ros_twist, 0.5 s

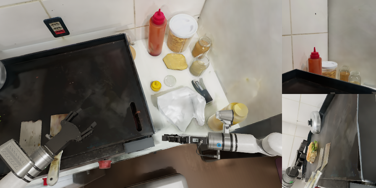R 291 -69 224, 36 90 -25, 15 -32 -93, 42. L 414 179 299, 53 -83 -15, -84 -54 0, 62. Camera 233 45 893, 34 -10 -94, -27 -96 0

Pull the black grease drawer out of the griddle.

right_twist: {linear: {x: -0.031, y: 0.016, z: -0.114}, angular: {x: 0.21, y: -0.03, z: 0.05}}
right_gripper: {position: 0.041}
left_twist: {linear: {x: 0.000, y: 0.000, z: 0.000}, angular: {x: 0.00, y: 0.00, z: 0.00}}
left_gripper: {position: 0.062}
